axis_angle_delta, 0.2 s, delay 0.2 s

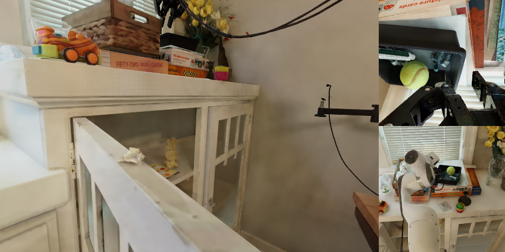R 828 -220 205, 51 -41 -75, 48 87 -14, 32. Camera 383 491 -33, 40 -89 -19, -91 -42 5

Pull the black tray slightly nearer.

position: 1.6 -1.1 -3.6; rotation: 0.01 -0.27 0.96 1.1; gripper: 3.2
